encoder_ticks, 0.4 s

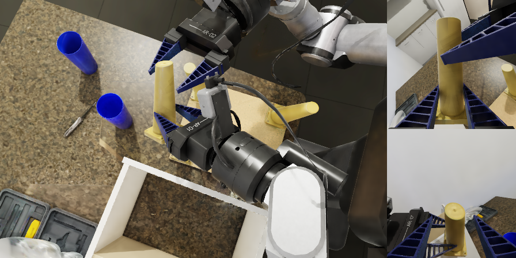R joints -49 -21 -7 -103 -86 62 -100, 491 16 363, 41 90 14, 86 -33 -39, 73. L joints 58 142 90 -133 47 57 29, 479 59 308, 85 -34 -41, -51 -74 -45, 41. Camera 383 179 852, 7 -19 -98, -94 -33 0
1488,1808,1970,874,1070,2751,907,73,2707,3668,3073,531,2585,2701,2381,41

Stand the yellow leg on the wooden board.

1487,1807,1970,881,1067,2751,903,15,2707,3668,3073,531,2585,2701,2381,0
